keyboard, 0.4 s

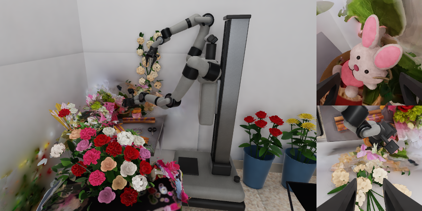R -66 204 1405, -29 96 4, -95 -29 13, 34. L -252 530 1475, -61 47 63, 77 17 61, 77. Camera 631, 0 34 94, 100 0 0

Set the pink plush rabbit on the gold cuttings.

L> a5 f4 w5
